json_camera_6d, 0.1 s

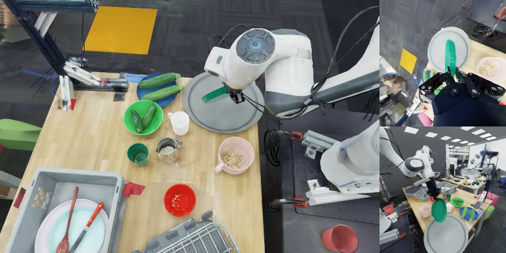R 128 -126 798, 2 8 100, 34 94 -8, 20. Camera 909, 0 -45 -89
{"arm": {"position": [0.128, -0.126, 0.798], "rotation": [0.938, -0.345, 0.009, 0.345, 0.935, -0.077], "gripper": 0.020}}

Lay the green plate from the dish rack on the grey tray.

{"arm": {"position": [0.132, -0.149, 0.837], "rotation": [0.962, -0.270, 0.030, 0.270, 0.963, -0.013], "gripper": 0.000}}
